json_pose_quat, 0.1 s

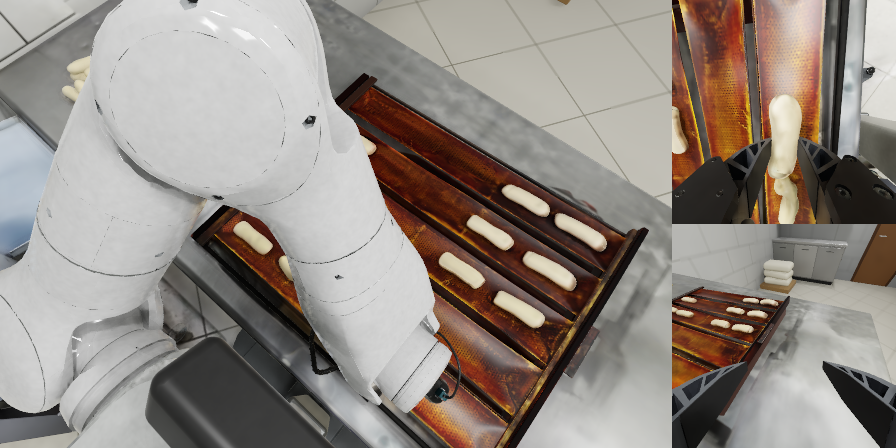R 259 -418 243, 75 29 -59, 37 -93 1, 89. L 215 -59 102, 14 -11 -98, -99 1 -14, 33. Camera 113 -13 787, 29 25 -92, 65 -76 0
{"right": {"position": [0.259, -0.418, 0.243], "rotation": [0.078, -0.876, -0.171, -0.445], "gripper": 0.089}, "left": {"position": [0.215, -0.059, 0.102], "rotation": [0.011, -0.699, 0.710, -0.086], "gripper": 0.033}}

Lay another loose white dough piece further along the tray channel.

{"left": {"position": [0.214, -0.059, 0.088], "rotation": [0.010, -0.699, 0.710, -0.085], "gripper": 0.030}}
